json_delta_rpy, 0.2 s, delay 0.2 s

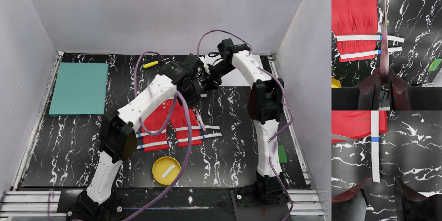R 486 -166 71, 4 66 -75, 100 -1 4, 34. L 324 -74 170, 30 -31 -90, 16 -92 37, 9. Camera -171 92 945, 52 -7 -85, -10 -100 2

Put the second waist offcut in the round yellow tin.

{"right": {"position": {"x": -0.2, "y": 0.1, "z": -4.8}}, "left": {"position": {"x": 2.2, "y": -0.3, "z": -5.3}, "grip": 0.00}}
